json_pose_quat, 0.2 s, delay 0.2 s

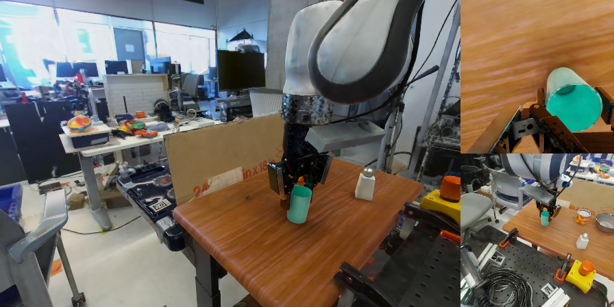R 502 70 42, 0 0 -100, 15 99 0, 56. Camera 248 418 295, 77 -54 -34, -58 -81 0
{"arm": {"position": [0.502, 0.070, 0.042], "rotation": [0.001, 0.077, 0.997, 0.001], "gripper": 0.056}}

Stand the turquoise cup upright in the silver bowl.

{"arm": {"position": [0.500, 0.070, 0.044], "rotation": [0.001, 0.077, 0.997, 0.000], "gripper": 0.009}}
